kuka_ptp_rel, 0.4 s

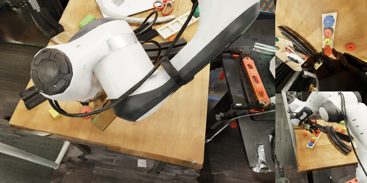R joints 22 38 -6 -95 -22 119 75, 624 105 65, -9 -41 -91, 69 63 -35, 37. Camera 525 410 634, 1 -45 -89, -100 -1 0

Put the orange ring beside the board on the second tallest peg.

PTP_REL {A1 -0.82, A2 -0.31, A3 -0.38, A4 -0.46, A5 0.40, A6 0.52, A7 0.00}
GRIP(0.3)
